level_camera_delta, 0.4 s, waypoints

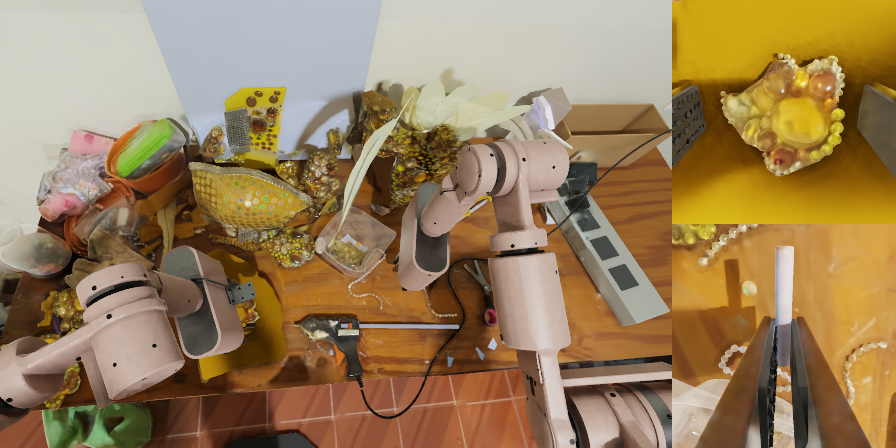R 185 631 223, 0 100 0, -15 0 -99, 6. L -117 649 140, 18 97 16, 40 7 -91, 81. Camera 683, 8 90 44, 100 -9 0

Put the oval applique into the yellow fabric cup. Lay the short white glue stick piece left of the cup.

R501503497500500501496 L495489498500500500501
